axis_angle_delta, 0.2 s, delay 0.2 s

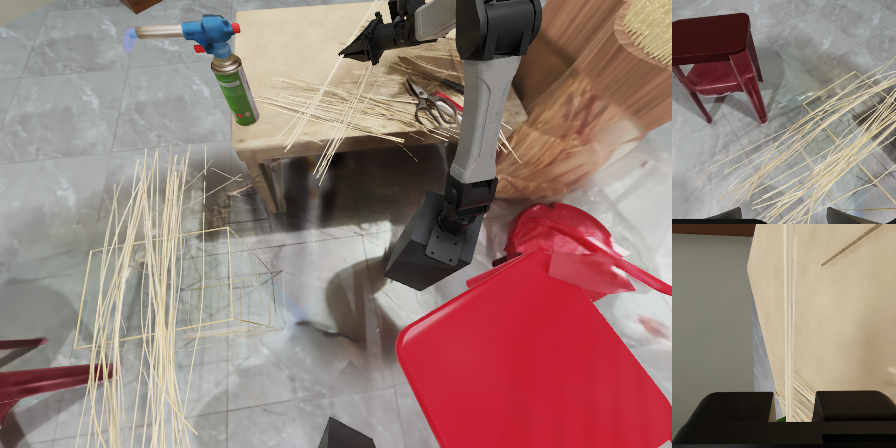R 409 -620 86, 91 0 -42, -42 3 -91, 2. L 339 299 240, 76 -1 -65, -3 -100 -1, 74. Camera 141 29 608, 15 -35 -93, -91 -41 0

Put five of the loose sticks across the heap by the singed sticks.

right position: -0.8 -2.1 -5.5; rotation: 0.01 1.00 -0.01 20.3; gripper: 0.0
left position: 0.0 0.0 0.0; rotation: -0.05 1.00 0.06 0.1
